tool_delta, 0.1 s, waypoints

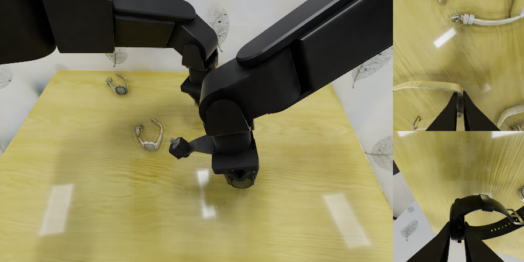R 80 329 100, 28 92 -29, 9 28 96, 18. L 14 394 321, 5 99 -10, -46 -7 -89, 7. Base. Camera 443, -1 86 51, 100 1 0

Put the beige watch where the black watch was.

R500500500500501501482 L512491482500500502493 B499500500
